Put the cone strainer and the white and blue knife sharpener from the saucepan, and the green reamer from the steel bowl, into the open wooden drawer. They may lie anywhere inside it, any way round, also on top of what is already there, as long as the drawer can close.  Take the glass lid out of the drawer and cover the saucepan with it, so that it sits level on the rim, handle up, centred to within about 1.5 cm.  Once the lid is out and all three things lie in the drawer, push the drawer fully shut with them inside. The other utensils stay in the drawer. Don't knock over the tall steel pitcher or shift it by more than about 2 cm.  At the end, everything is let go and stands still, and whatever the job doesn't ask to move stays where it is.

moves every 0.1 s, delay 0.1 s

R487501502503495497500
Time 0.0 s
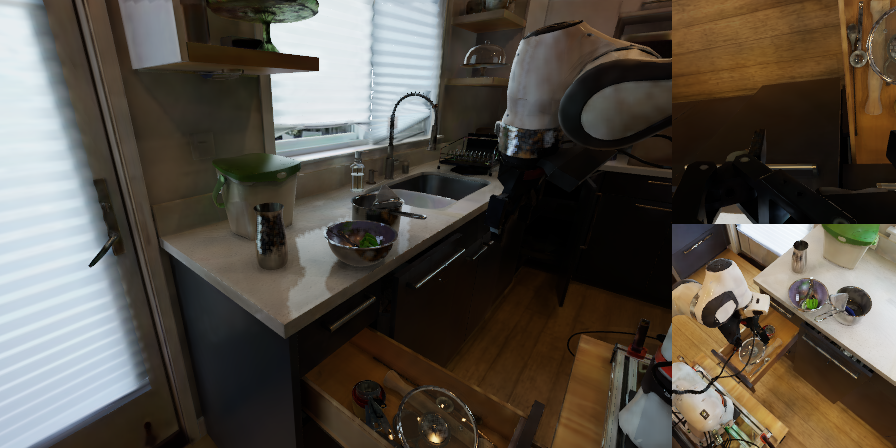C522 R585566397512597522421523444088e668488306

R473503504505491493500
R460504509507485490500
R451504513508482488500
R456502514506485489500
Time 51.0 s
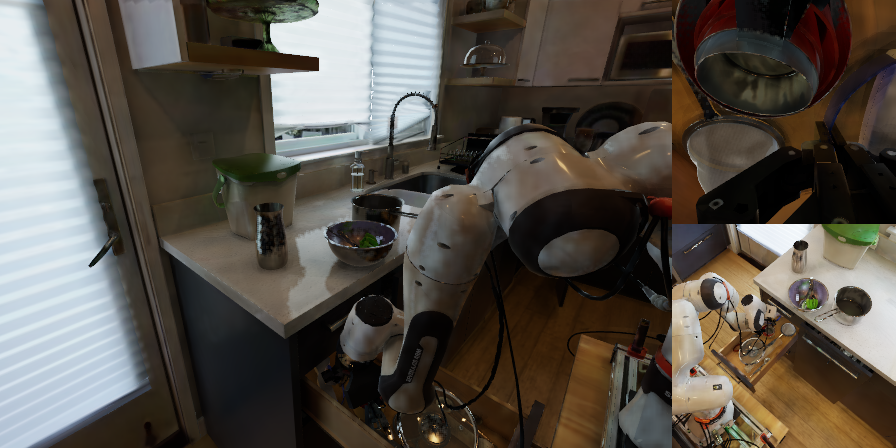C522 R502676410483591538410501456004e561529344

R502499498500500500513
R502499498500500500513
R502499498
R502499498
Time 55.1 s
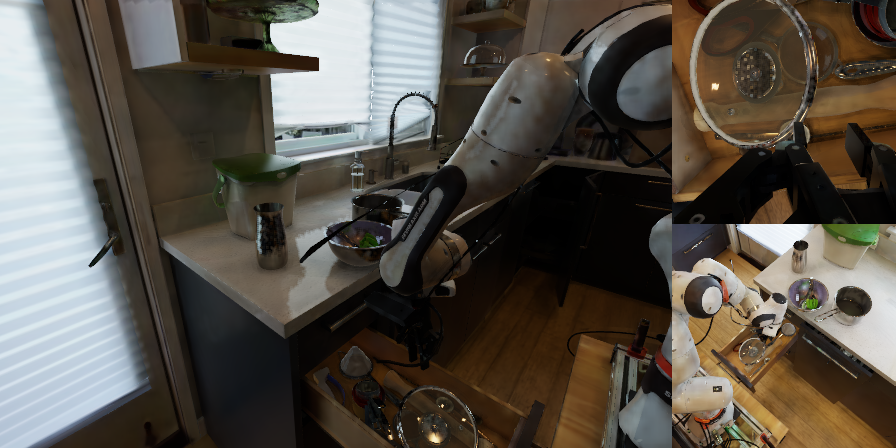C522 R549649398510597478454524586036e586493353

R505496505489527497500
R501496506492520498500
R499496506493518498500
R499496506494518498500
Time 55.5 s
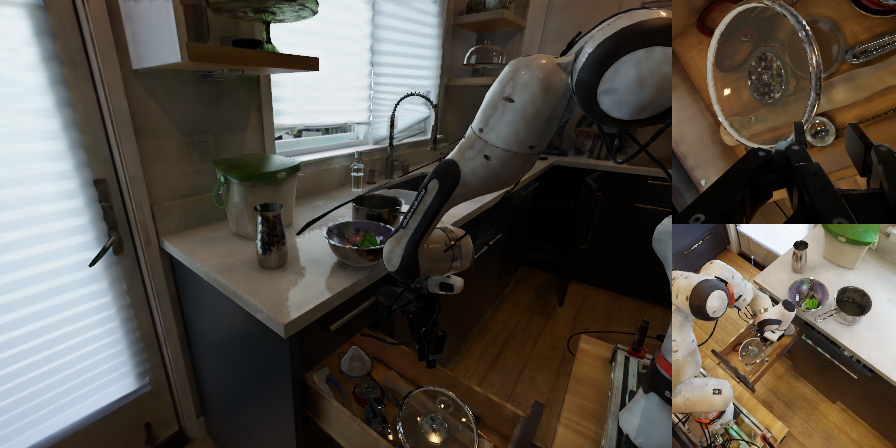C522 R553649398506595469474532591036e586493357

R499496505494518498500
R501496507494518498500
R502497507493517498500
R503497507493517498500
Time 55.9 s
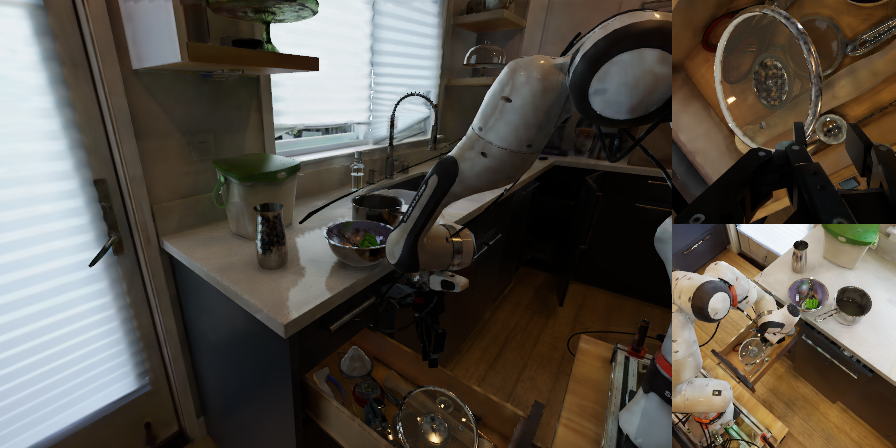C522 R555649398502593463489537592036e587493359

R502498507494515498500
R500498507496510499500
R498499506498506499500
R497499504499504499500
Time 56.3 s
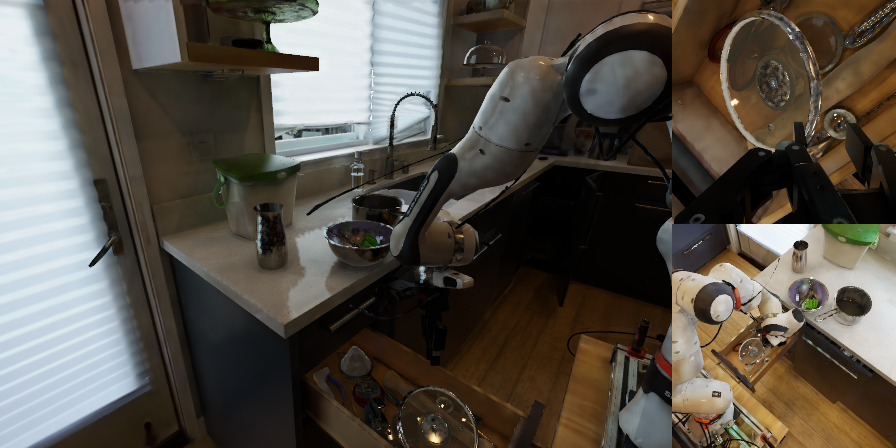C522 R557648398498591458502542591036e588493361

R496499504499503499500
R496499504
R496499504
R496499504
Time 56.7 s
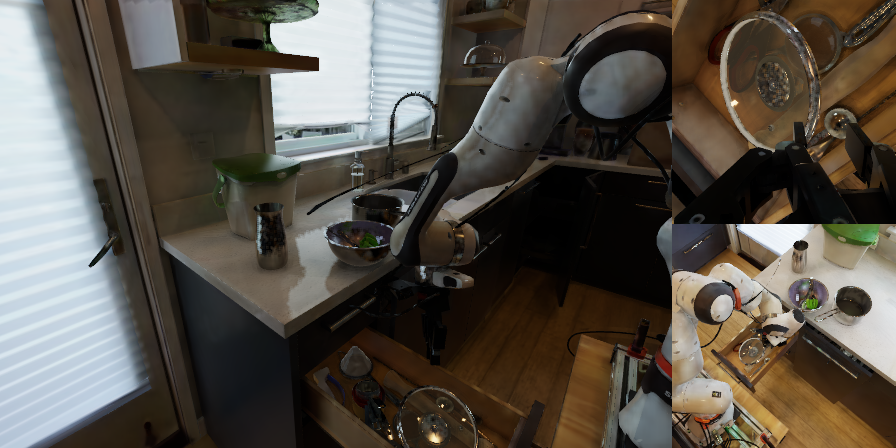C522 R557648398498591458504542591036e588493361

R496499504
R497500504
R498501504
R499502502
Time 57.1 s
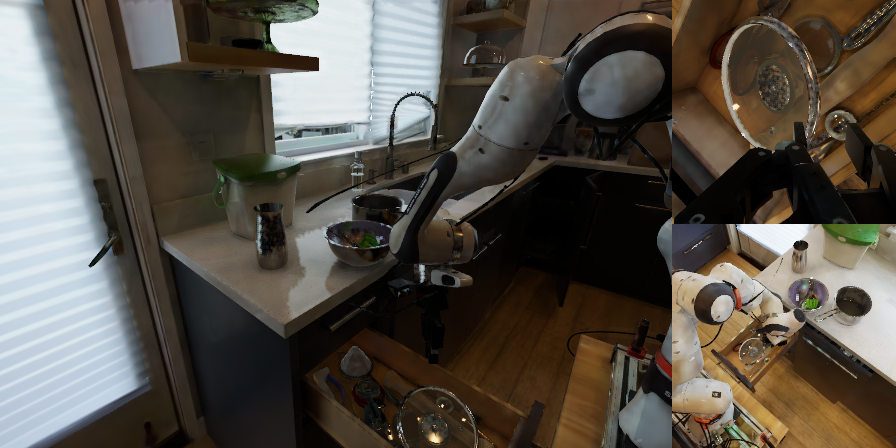C522 R556648399497591458506542590036e588493362

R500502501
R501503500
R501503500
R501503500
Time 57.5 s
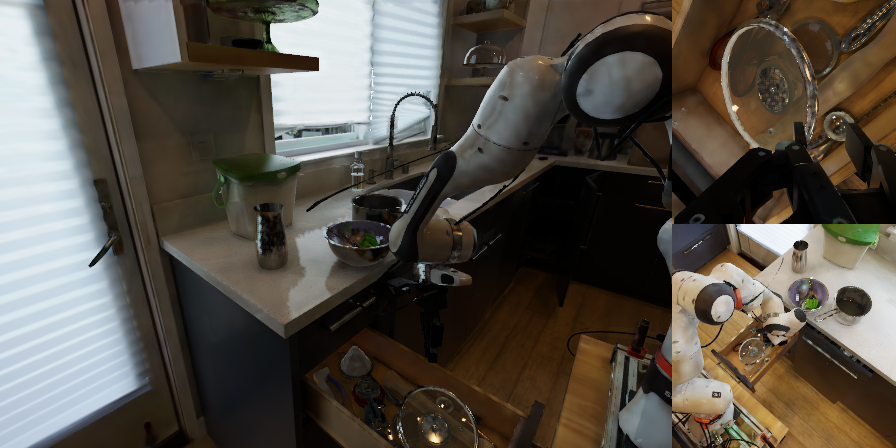C522 R555648400497590457506543590036e588494362

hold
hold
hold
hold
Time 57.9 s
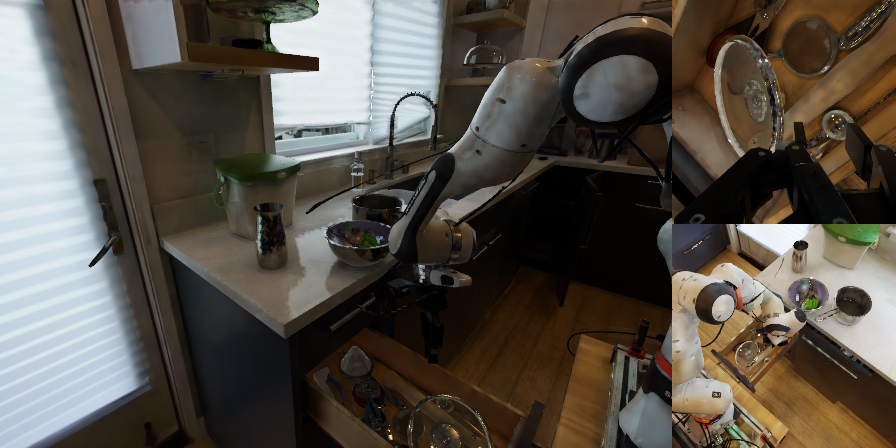C522 R556648400497590458506543590036e587494362

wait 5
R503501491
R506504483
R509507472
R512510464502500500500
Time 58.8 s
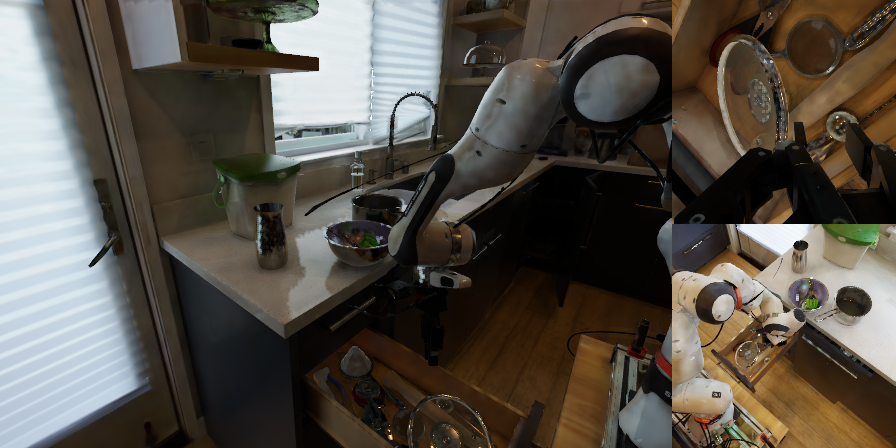C522 R556649397498590457505544590036e587494362

R512514465503501501500
R511515469504500501500
R508516477503500502500
R507517485503500502500
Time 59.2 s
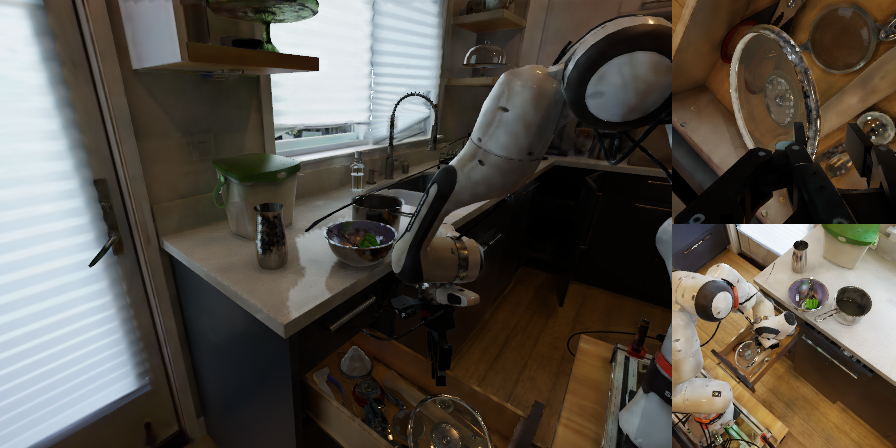C522 R558654388499590457506543590036e586495359

R505519490503500502500
R506521493
R506519496
R506516498
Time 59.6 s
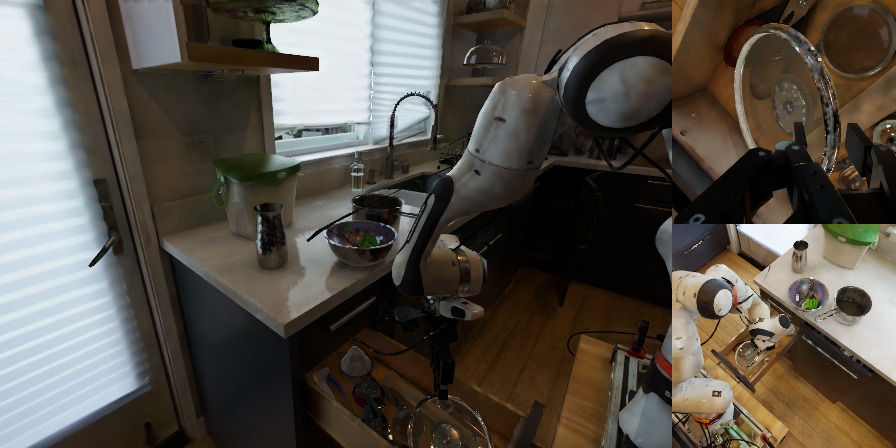C522 R558658383498590457506543590036e584496358

R504511501
R503507503
R501505505
R501504506
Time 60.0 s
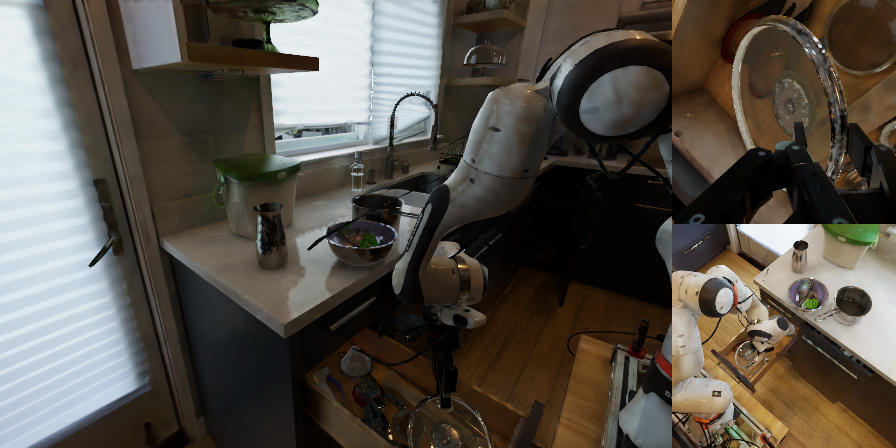C522 R559661381499591457506542590036e582498358

R501503506
R501503506
R501503504
R501502502
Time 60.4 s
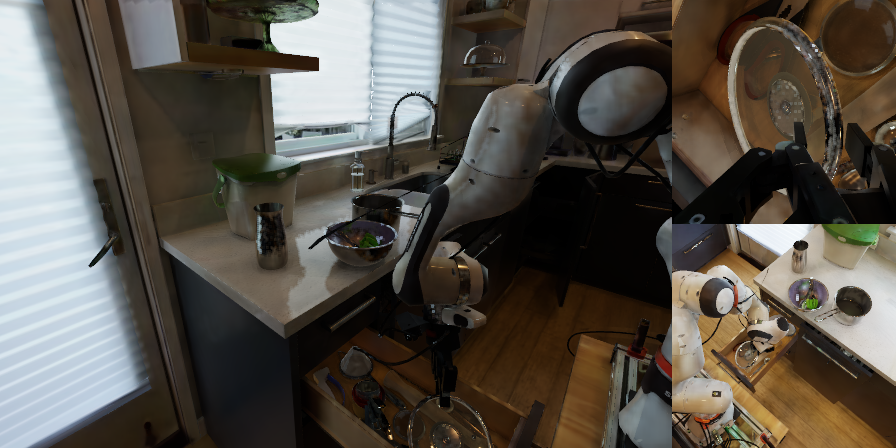C522 R559662382498591458506542591036e582498359

R501501500500500500464
R501500500500500500464
R500499500500500500466
R500498500500500500476
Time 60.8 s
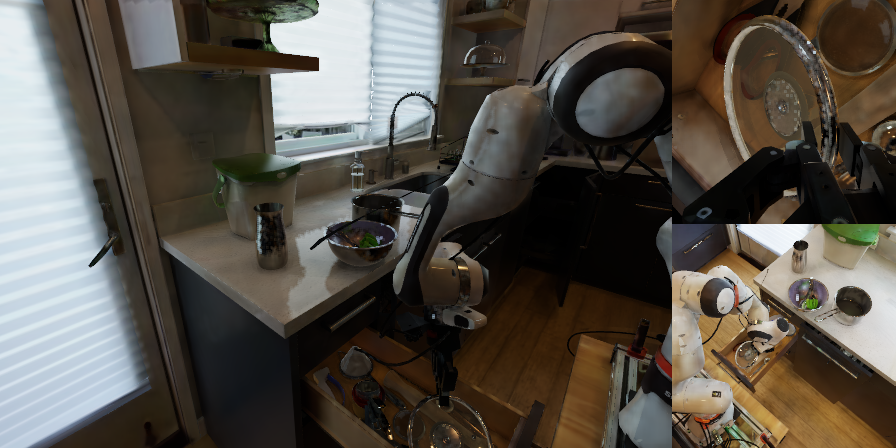C522 R559662383497591459506541591021e581499359

R500495500500500500483
R500491500500500500483
R500483500500500500483
R501475501
R503457510500499504490
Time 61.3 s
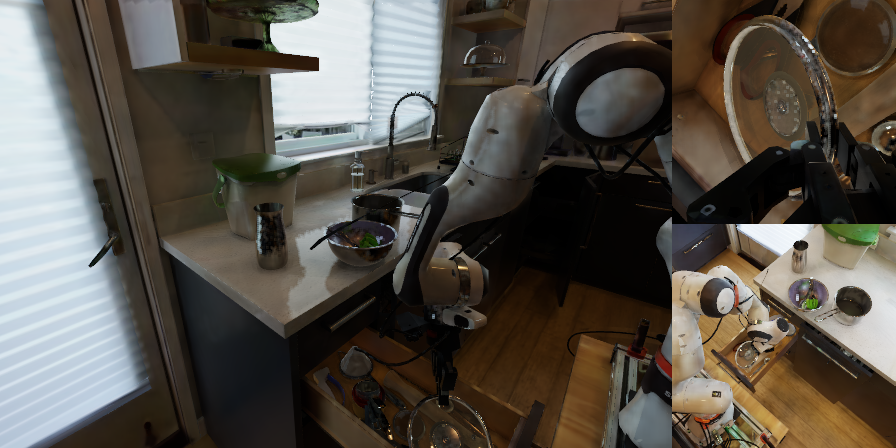C522 R559662383497591459506541591017e582498359

R507440517501498507490
R512427528501497512490
R515421534501496516490
R519422538501495520490
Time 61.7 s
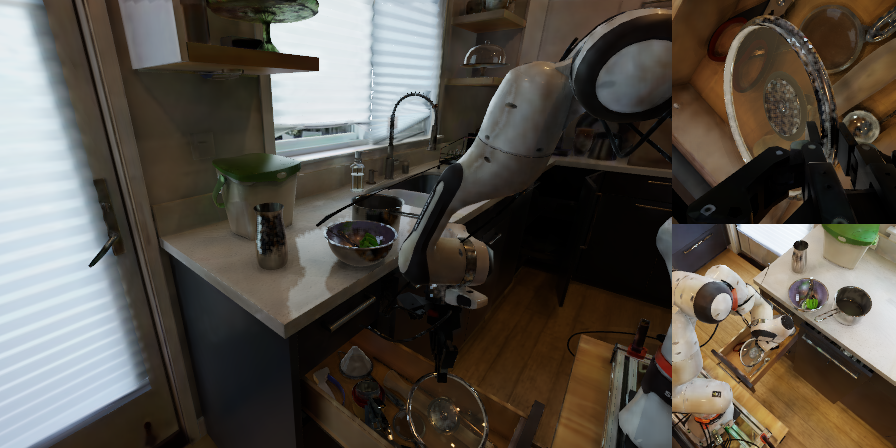C522 R560651393493593463500537593017e590491360

R523426540501494522490
R519445523499495517490
R513463505498496511490
R505479490497497505490
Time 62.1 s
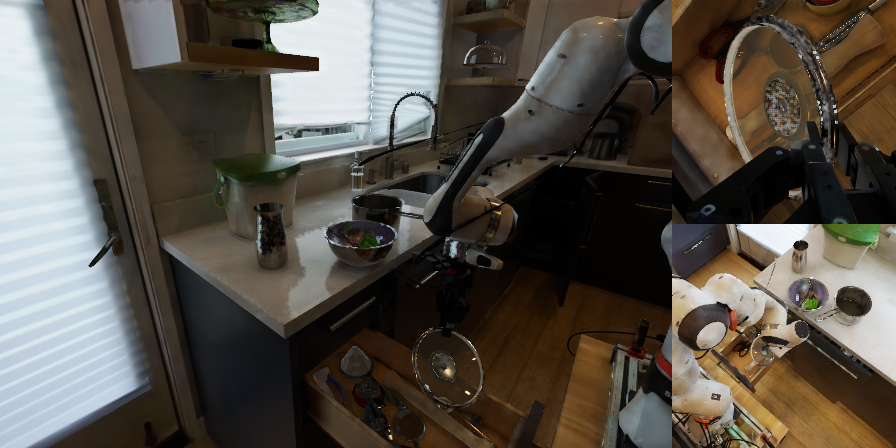C522 R565635408478592468491531595017e608482362

R502488483496497502490
R501492484496497500490
R501493486497497500490
R500492490497498500490
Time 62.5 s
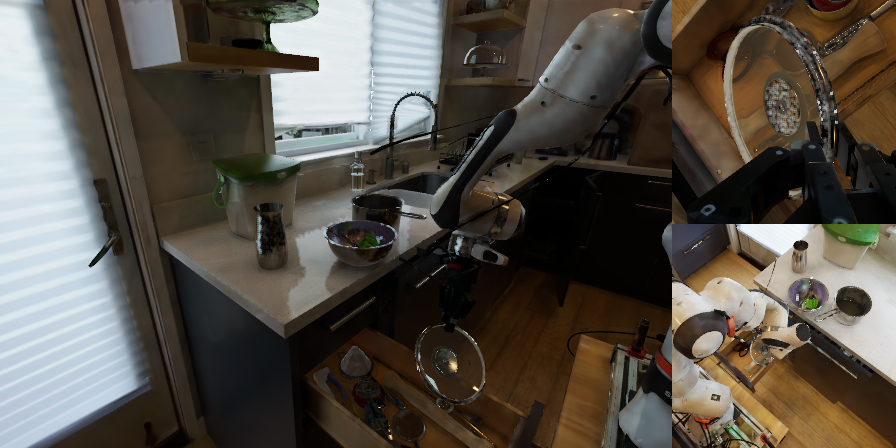C522 R566632407476591467489531594017e612480362

R500492494
R500494497
R501496500
hold
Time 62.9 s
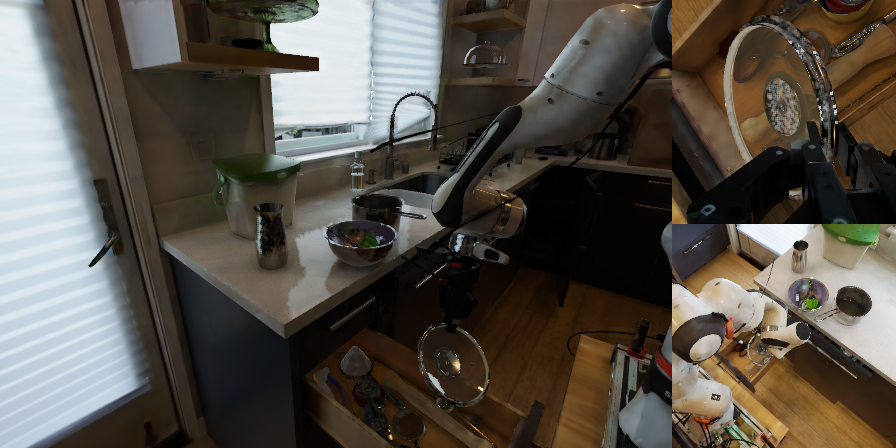C522 R565631404477590464486533593017e614479362

hold
hold
R500502501
R500502501
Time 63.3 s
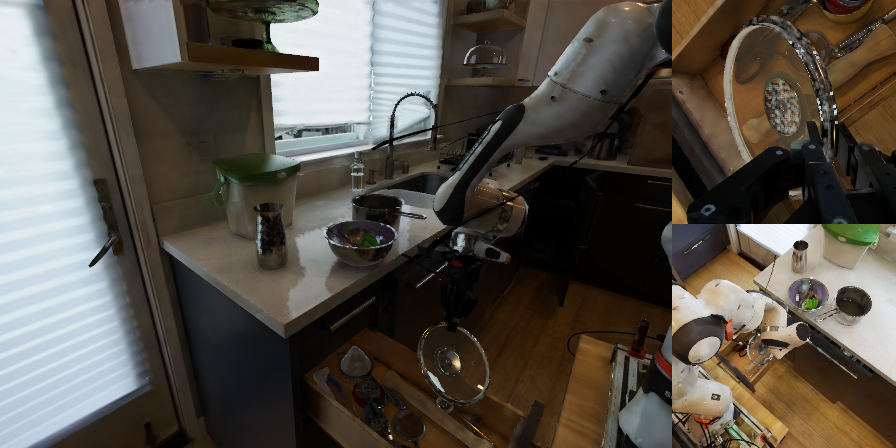C522 R566630404476590464487534593017e615479361

R500502501
R500502502
R500502502
R500502502
R500502502
R506497514503499505490
R513492527506497510490
R512492526506497510490
R514487533508497513490
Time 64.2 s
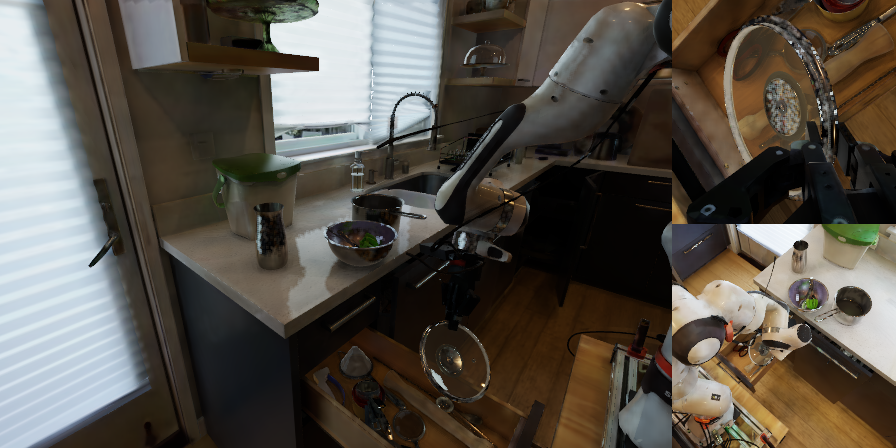C522 R568630407475590465485532594017e616479362

R513482535509496517490
R511479536510496518490
R513476539511496520490
R514474539511496520490
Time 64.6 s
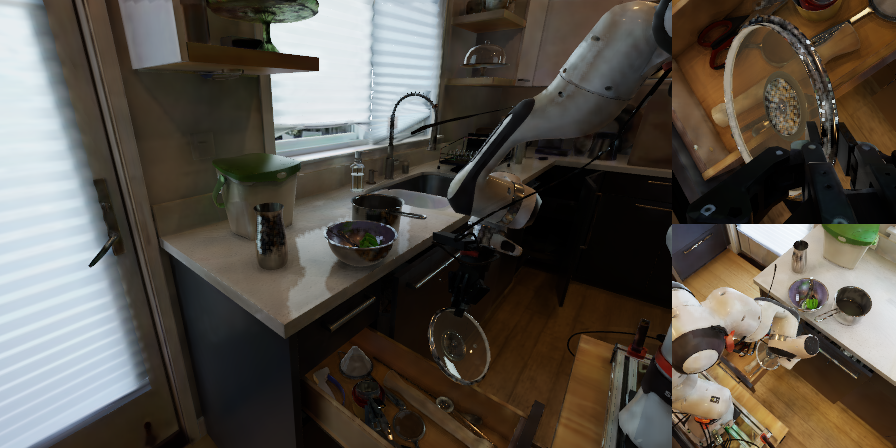C522 R574627417466589470478523595017e620478364

R513474536510496520490
R513472536511496520490
R513470537512495521490
R512471535512496519490
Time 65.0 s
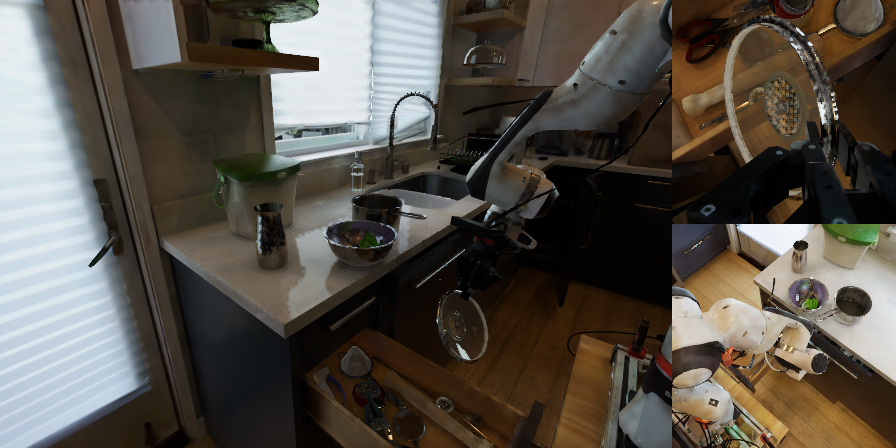C522 R580621427454586477471510595017e626477364

R515466539513496521490
R518462544516495523490
R521456547518495524490
R523452549520496524490
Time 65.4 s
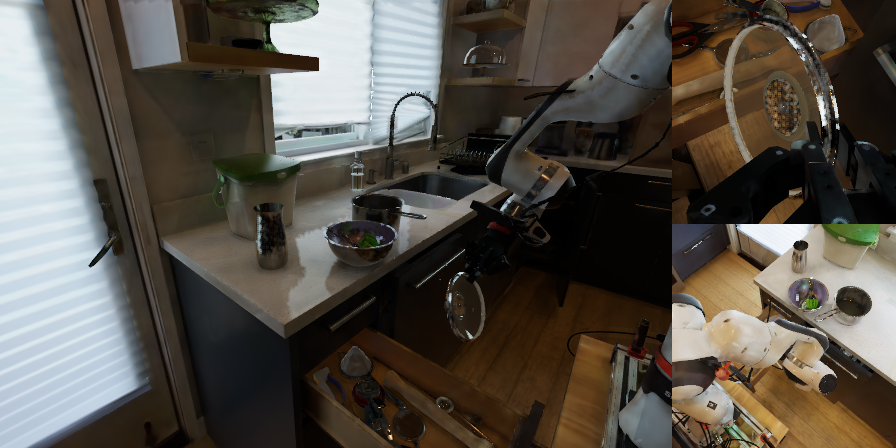C522 R587614437440579483465493594017e631476365

R522450548521497524490
R519448547522498523490
R515447546523499522490
R513447546524499521490
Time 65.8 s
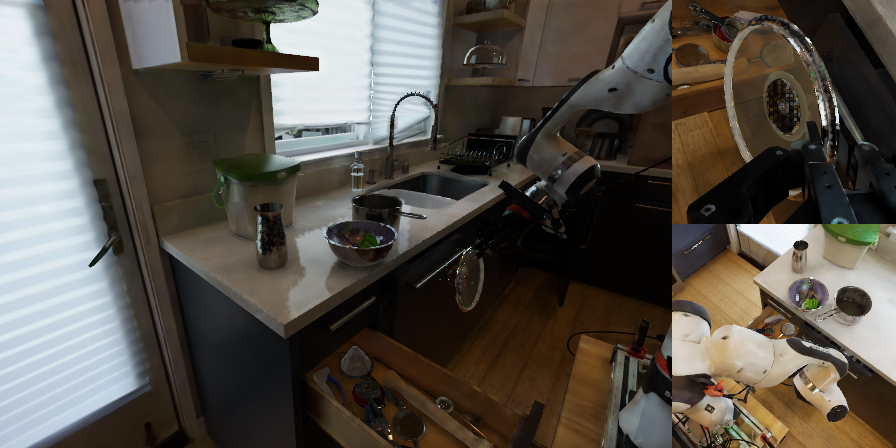C522 R595601449425566494466469589017e636476366

R511446544525500521490
R511445543525501520490
R511445541525502519490
R510444540526503518490
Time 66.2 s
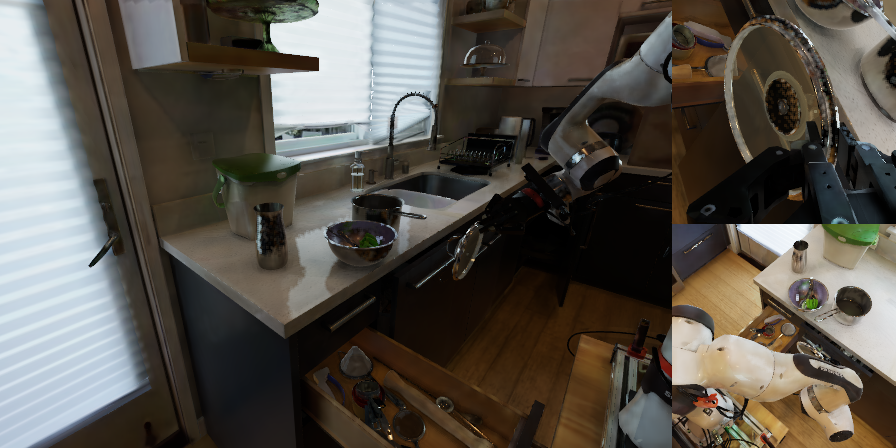C522 R599586460414550506474445579017e638476365

R507444538526504517490
R504444536526505517490
R498446532526506516490
R494447529527506516490
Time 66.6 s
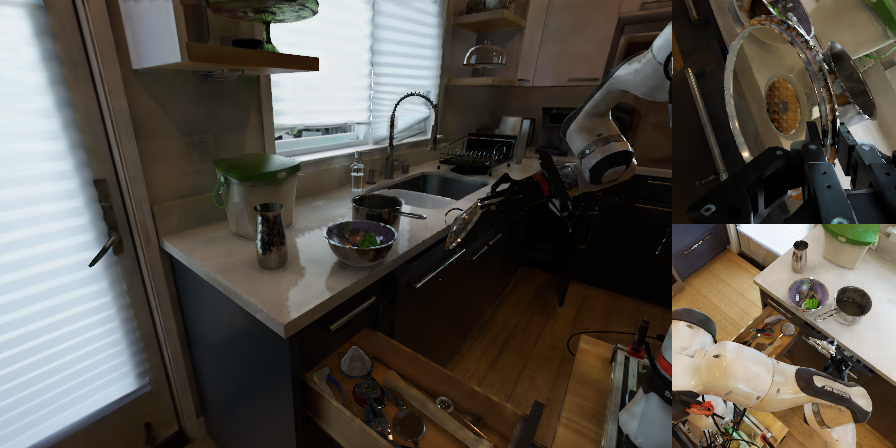C522 R601572469407533518486425565017e640476365

R488449526527507516490
R483451524527508516490
R477455522527509516490
R471460519527509515490
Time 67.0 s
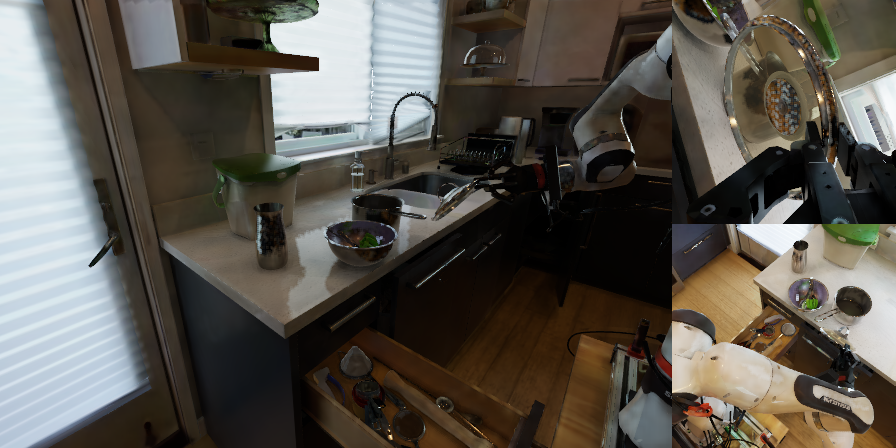C522 R598560475405516527498412548017e641476365

R464467517526509515490
R460473517526509515490
R471484514519508510490
R470496516517508508490
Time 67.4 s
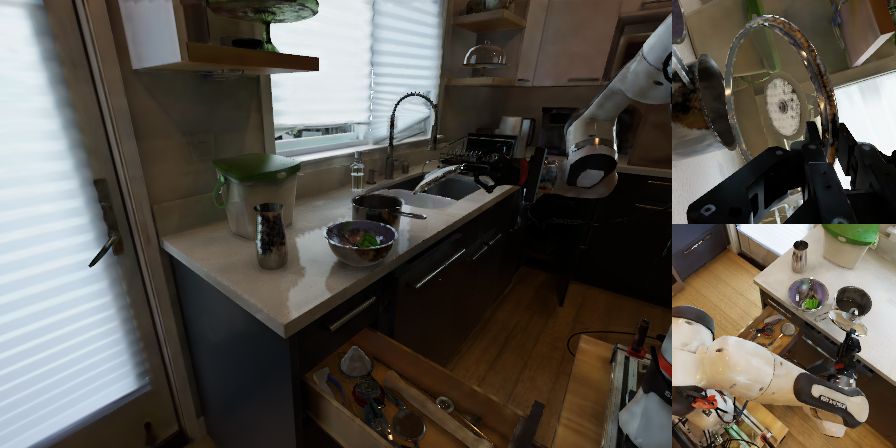C522 R587548479406491534517404522017e638476366

R467501518517508508490
R466502519517508508490
R462512520515507507490
R460519522514507505490
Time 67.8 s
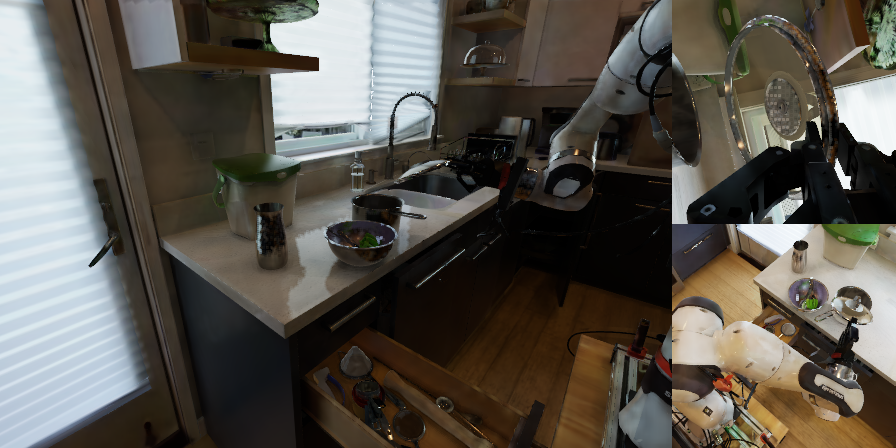C522 R577546482409478536526404507017e630479371

R459522525513507505490e457527537
R468519523511506503490e467523531
R470521523510505503490
R472523525509505503490
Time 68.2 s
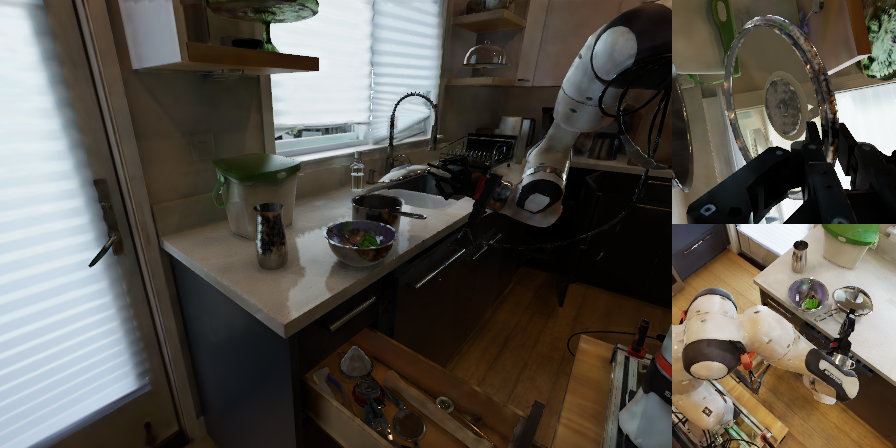C522 R564551485412470536531405497017e619484379

R475521525508506503490
R474525524507505503490
R476525522507505502490
R483520520506505502490
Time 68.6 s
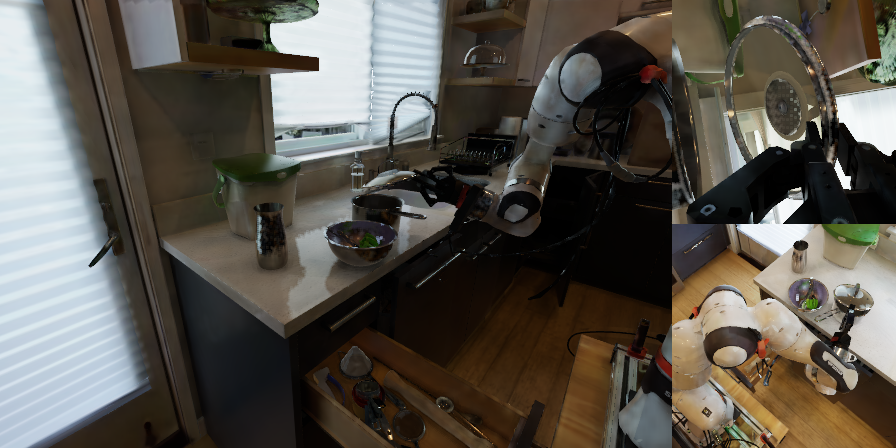C522 R556557488413466535533406492017e611490385

R488519519505505502490
R492517518504505502490
R495514517504505502490
R496514516503505501490
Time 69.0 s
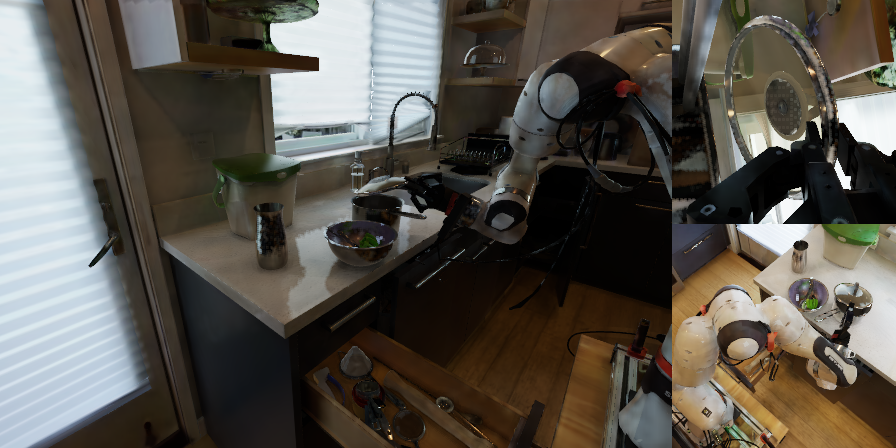C522 R551562490413465535534406490017e606495388

R497513515503504501490
R498512514503504501490
R500511513503505502490
R500511513503505502490
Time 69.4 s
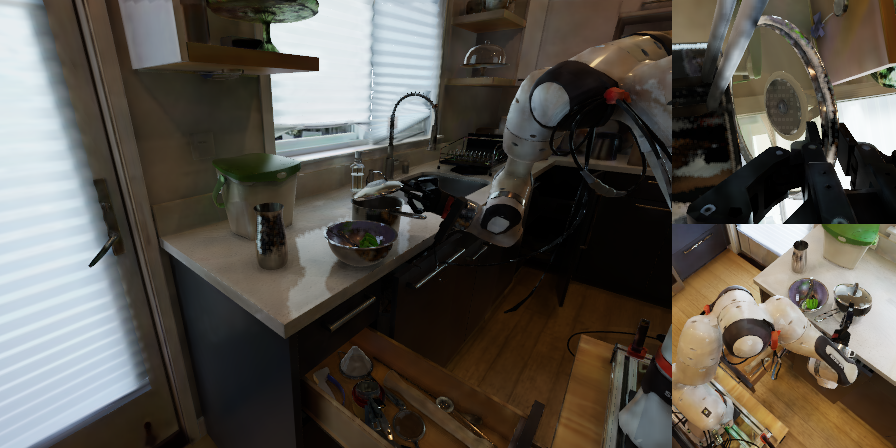C522 R549565491413466534533406490017e605497390

R500511513503505502490e502511513
R499511513503505502490e502510513
R501508513503505502490
R502506512503505501490
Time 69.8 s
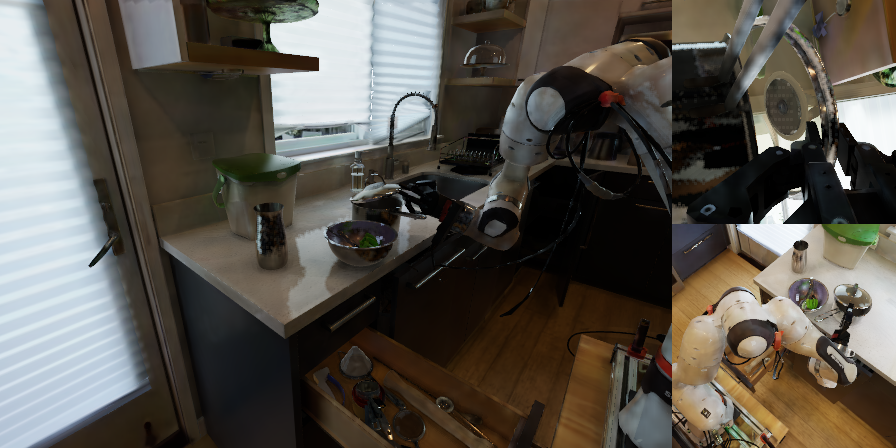C522 R548567492413465534534406490017e604499392

R503504511503505501490
R502503511503505501490
R502503510503505501490
R502503510502505501490
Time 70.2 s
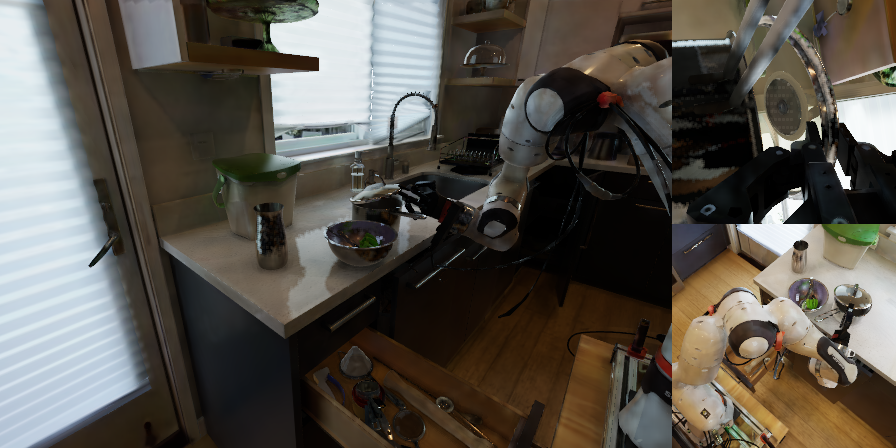C522 R547568492413465535534407489017e604500393

R503504509502504501490
R502503507501503501490
R501502505
R500500502
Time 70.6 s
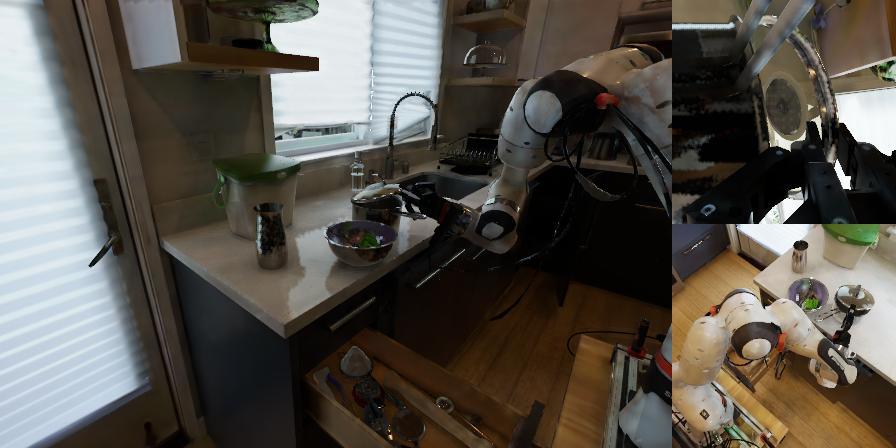C522 R548569494415463537534407486017e605501394

hold
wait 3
R499501499499500497490
R499502499498500495490
R499503499496500491490
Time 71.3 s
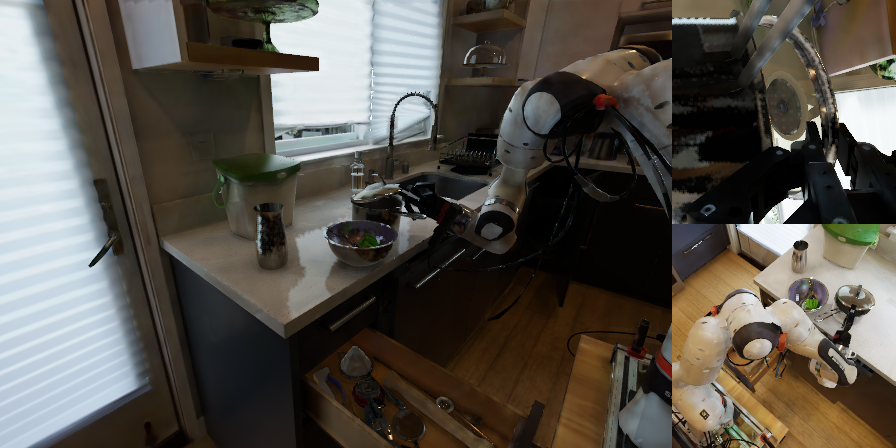C522 R548569495415463537534407486017e605501394

R499504499495499488490
R499506497493499484490
R500508496491499481490
R501512495489499479490
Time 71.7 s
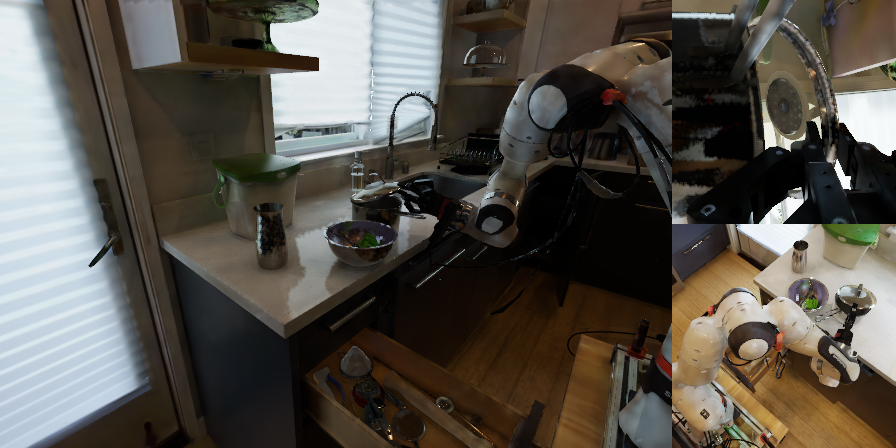C522 R547568496413469538528405487017e606498392

R502515493488499477490
R503517491488500476490
R504519489488500475490
R504518488487500475514
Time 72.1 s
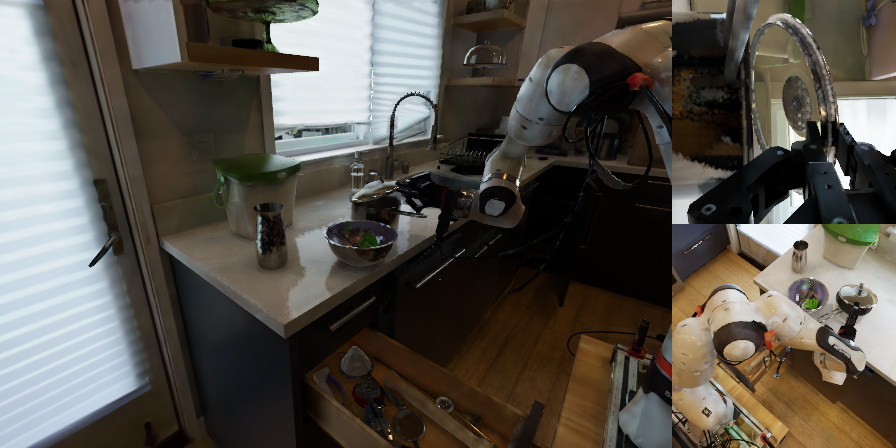C522 R547568498409488540510401494016e609492385

R504516488487499475505
R504513489487499475511
R504509492488500476500
R504505495489500478510
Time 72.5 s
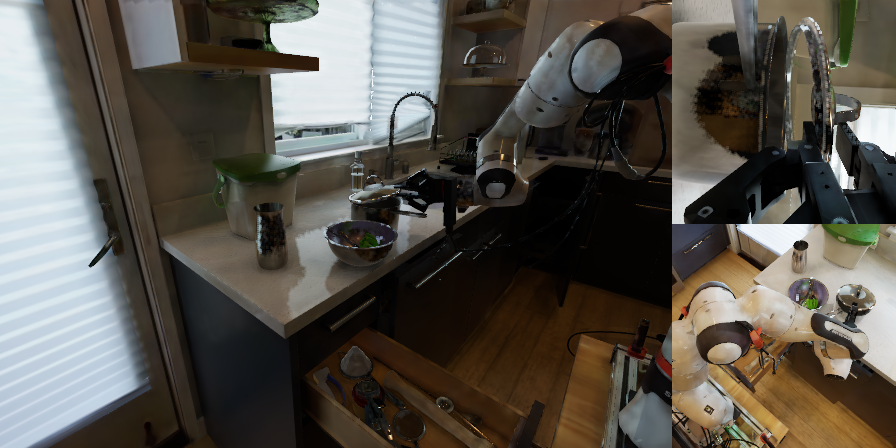C522 R546571496409513539487401505024e611487379

R504503496490500479505
R504504497490500480509
R505505498490501480500
R504505499491501481507
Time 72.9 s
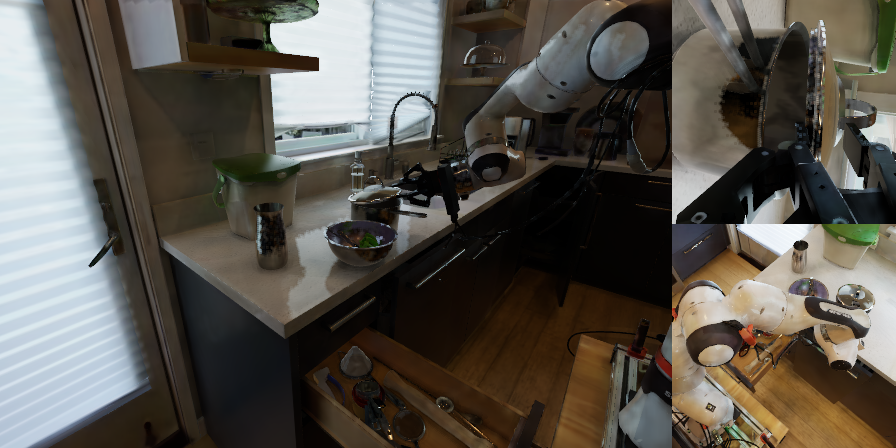C522 R545572496413534537469406513034e613484374

R505505499492501483500
R505504500494501485505
R505505500494501487500
R511504498496502491500
